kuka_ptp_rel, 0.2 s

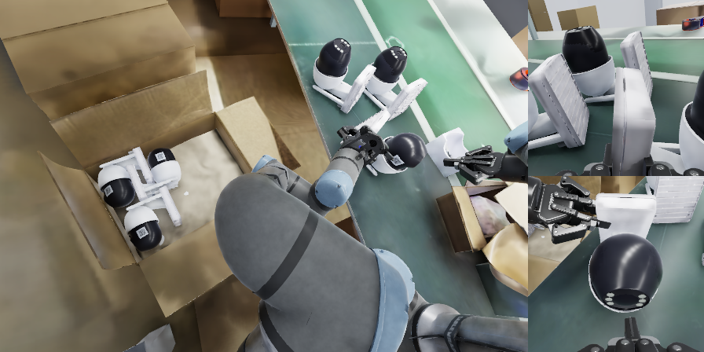R joints -164 -90 -120 -67 128 -102, 149 -662 183, 56 27 -78, 43 -90 0, 0. L joints -148 -145 -89 34 86 10, 332 -536 102, 44 -83 -35, -90 -42 -14, 25. Camera 133 44 736, 26 -33 -91, -41 -89 21

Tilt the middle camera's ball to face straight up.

R: PTP_REL {A1 0.38, A2 0.12, A3 -0.24, A4 0.58, A5 -0.58, A6 0.75}
R: GRIP(0.2)
L: GRIP(0.0)
